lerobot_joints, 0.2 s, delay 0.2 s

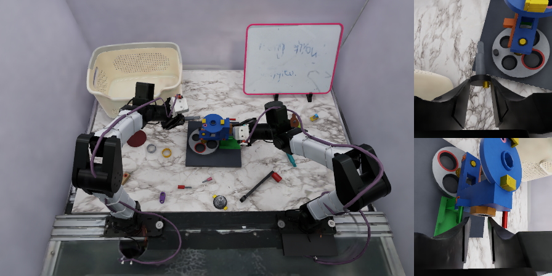R joints 25 86 43 7 -42 -73, 325 -62 129, 27 86 -44, 75 9 65, 28. L joints -10 95 61 -16 47 55, 381 142 127, 32 -79 -53, -95 -24 -22, 34. Camera -168 55 940, 49 -1 -87, -1 -100 1
{"right_j1.pos": 24.7, "right_j2.pos": 85.6, "right_j3.pos": 43.1, "right_j4.pos": 6.9, "right_j5.pos": -42.5, "right_j6.pos": -73.0, "right_grip.pos": 31, "left_j1.pos": -10.5, "left_j2.pos": 94.5, "left_j3.pos": 60.8, "left_j4.pos": -15.5, "left_j5.pos": 46.8, "left_j6.pos": 55.4, "left_grip.pos": 37}

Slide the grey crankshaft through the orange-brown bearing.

{"right_j1.pos": 24.8, "right_j2.pos": 85.6, "right_j3.pos": 42.9, "right_j4.pos": 8.8, "right_j5.pos": -43.9, "right_j6.pos": -73.4, "right_grip.pos": 32, "left_j1.pos": -9.7, "left_j2.pos": 96.1, "left_j3.pos": 64.2, "left_j4.pos": -23.2, "left_j5.pos": 52.8, "left_j6.pos": 61.8, "left_grip.pos": 0}
